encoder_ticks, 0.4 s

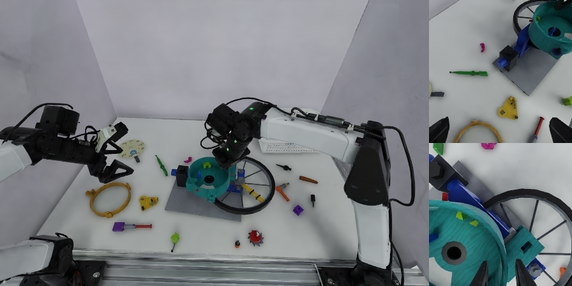R joints 55 117 110 -63 9 16, 294 -28 167, 31 18 -93, 60 -80 5, 28. L joints -5 58 50 -45 34 37, 250 283 213, 44 -60 -67, -81 -59 0, 95. Camera -174 11 666, 75 0 -66, 2 -100 2
2671,3385,3296,1335,2149,2226,28,1987,2707,2621,1533,2435,2465,95

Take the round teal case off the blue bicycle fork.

2667,3403,3282,1359,2147,2221,29,1987,2707,2621,1533,2435,2465,95
